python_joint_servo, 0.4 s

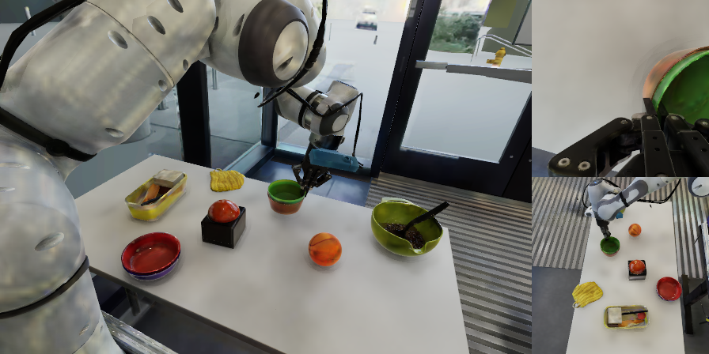R joints -25 49 13 -83 1 125 -47, 664 -141 88, -10 20 -97, -49 84 22, 5. Camera -116 -325 599, 80 32 -50, 39 -92 3
arm.servo_j([-0.435, 0.856, 0.225, -1.443, 0.012, 2.173, -0.828])
arm.gripper.move(0.005)

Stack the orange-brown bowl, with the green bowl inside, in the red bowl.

arm.servo_j([-0.476, 0.366, 0.290, -1.979, 0.114, 2.205, -0.809])
arm.gripper.move(0.000)
